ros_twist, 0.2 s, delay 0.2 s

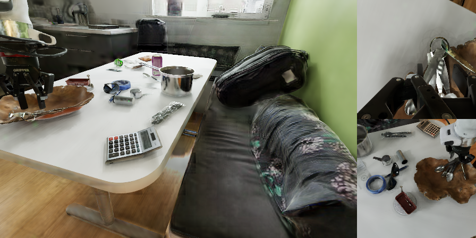R 346 125 77, -13 -17 -98, -75 67 -1, 46. Camera 266 -499 319, 67 54 -50, 65 -76 4

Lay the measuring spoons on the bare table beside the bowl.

twist: {linear: {x: -0.003, y: -0.002, z: -0.019}, angular: {x: 0.00, y: 0.00, z: 0.00}}
gripper: {position: 0.046}
